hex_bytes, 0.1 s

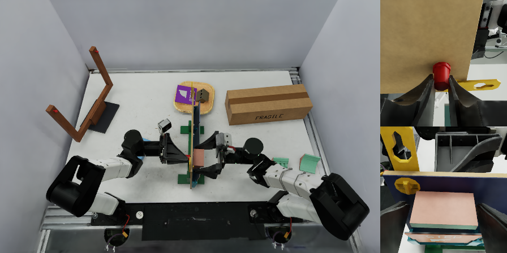R 11 771 320, -100 -3 2, 2 0 100, 82. L -36 772 325, 100 1 0, 1 -100 -3, 17. Camera 959, -2 86 51, 100 2 0

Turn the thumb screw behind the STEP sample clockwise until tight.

8008008008008008001538027FD8098007FC8C8FFF
